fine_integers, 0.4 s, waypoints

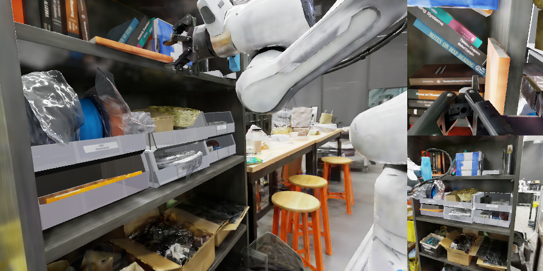R 451 252 788, 98 21 0, 0 0 -100, 54. Camera -25 541 624, 76 -64 -11, -65 -76 -5
45113,25250,78842,-13040,10538,-10473,5416

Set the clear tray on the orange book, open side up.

43590,18399,79666,-14285,10939,-10956,5405
